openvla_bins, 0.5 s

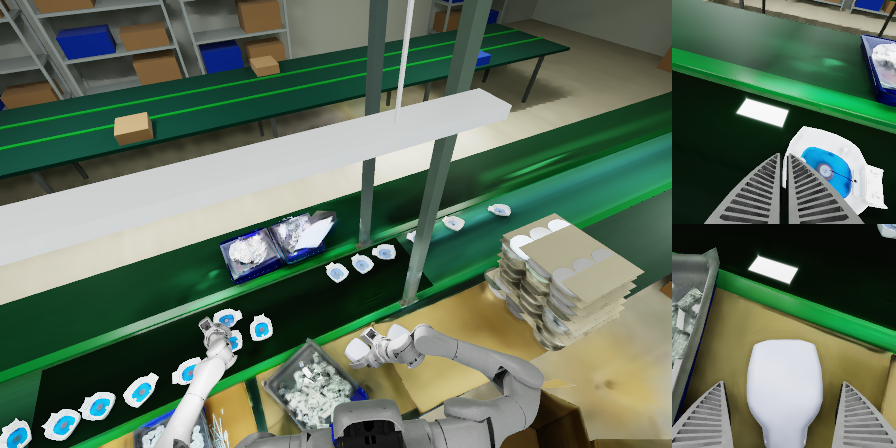R 103 516 1268, -36 38 86, 66 -55 52, 119. L -522 442 1362, -42 2 91, 75 -56 36, 6. Camera 1300, -2 -70 -72

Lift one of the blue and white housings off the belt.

129 127 128 128 128 128 255 128 127 127 128 129 129 0
